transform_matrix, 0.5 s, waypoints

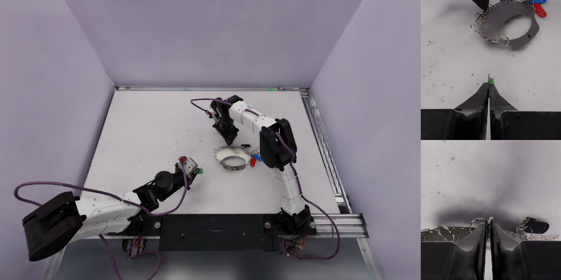R 365 -81 48, 6 2 -100, 56 -83 2, 3. L 199 60 103, 67 -70 -25, -72 -69 -1, 4. Camera -110 11 854, 52 -1 -86, -1 -100 0
right matrix: 0.828 0.557 0.063 0.365 0.557 -0.830 0.018 -0.081 0.062 0.020 -0.998 0.048; gripper: 0.003
left matrix: 0.165 -0.719 0.675 0.199 -0.184 -0.695 -0.695 0.060 0.969 -0.010 -0.247 0.103; gripper: 0.004

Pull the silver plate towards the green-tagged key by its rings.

right matrix: 0.808 0.589 0.002 0.354 0.589 -0.808 0.001 -0.081 0.002 0.000 -1.000 0.031; gripper: 0.000
left matrix: 0.166 -0.719 0.675 0.199 -0.183 -0.695 -0.695 0.060 0.969 -0.009 -0.247 0.103; gripper: 0.000
